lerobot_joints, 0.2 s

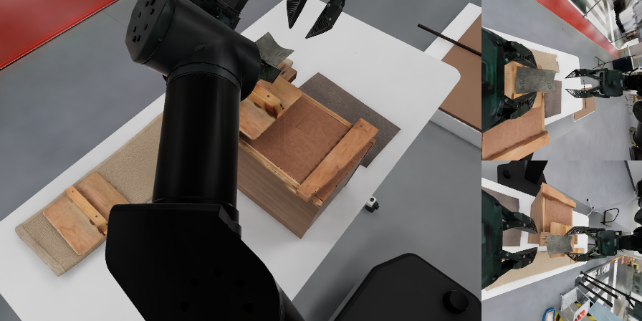R joints -74 -45 59 -83 -25 29 75, 555 -126 292, 3 67 -74, 100 2 5, 38. L joints -87 33 -77 -83 40 37 -54, 565 -12 285, 9 -68 -73, -99 -2 -10, 64. Camera 234 389 780, 36 -38 -85, -73 -68 0
{"right_j1.pos": -74.0, "right_j2.pos": -44.6, "right_j3.pos": 59.1, "right_j4.pos": -83.0, "right_j5.pos": -25.0, "right_j6.pos": 29.4, "right_j7.pos": 75.5, "right_grip.pos": 40, "left_j1.pos": -86.6, "left_j2.pos": 32.9, "left_j3.pos": -77.2, "left_j4.pos": -83.4, "left_j5.pos": 40.3, "left_j6.pos": 37.1, "left_j7.pos": -54.0, "left_grip.pos": 67}

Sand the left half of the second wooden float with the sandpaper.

{"right_j1.pos": -73.9, "right_j2.pos": -43.8, "right_j3.pos": 59.4, "right_j4.pos": -83.8, "right_j5.pos": -25.0, "right_j6.pos": 30.7, "right_j7.pos": 74.3, "right_grip.pos": 39, "left_j1.pos": -89.1, "left_j2.pos": 34.0, "left_j3.pos": -78.4, "left_j4.pos": -80.7, "left_j5.pos": 38.9, "left_j6.pos": 36.5, "left_j7.pos": -59.2, "left_grip.pos": 55}
